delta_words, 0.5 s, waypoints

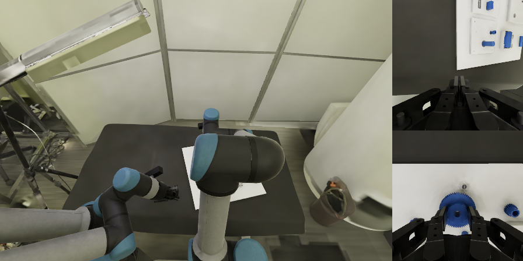R 83 905 648, 0 100 0, 97 0 23, 31. L -76 806 320, 52 85 13, 82 -53 20, 1. Camera 959, 1 75 66, 100 -2 0

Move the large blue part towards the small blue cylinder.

R down 4 away 1 tipaway 0 close 30 L right 0 tipaway 0 close 1
